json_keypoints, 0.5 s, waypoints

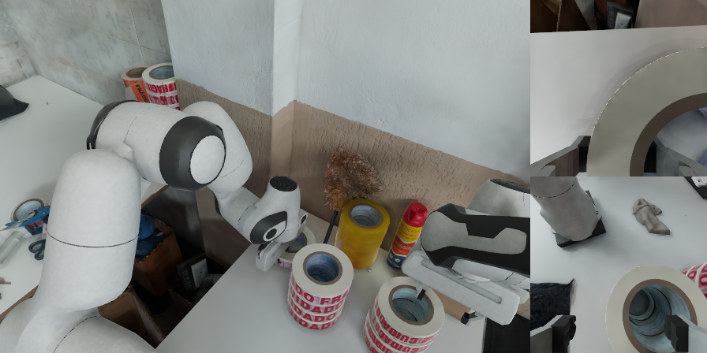R 306 -265 219, -27 10 -96, 37 93 0, 77. L 476 106 28, -3 -1 -100, 93 -38 -2, 36. Camera -126 -6 873, 73 19 -66, 26 -97 0
{"right": {"points": [338.3, -278.0, 333.9, 287.9, -310.4, 219.2, 323.8, -220.6, 218.9]}, "left": {"points": [479.0, 107.3, 148.4, 502.0, 95.0, 27.9, 449.9, 116.3, 29.0]}}

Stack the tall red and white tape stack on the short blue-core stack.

{"right": {"points": [338.3, -278.0, 333.9, 287.7, -311.1, 219.3, 324.0, -220.0, 218.9]}, "left": {"points": [472.8, 107.6, 189.0, 481.9, 103.4, 69.0, 463.2, 110.7, 69.0]}}
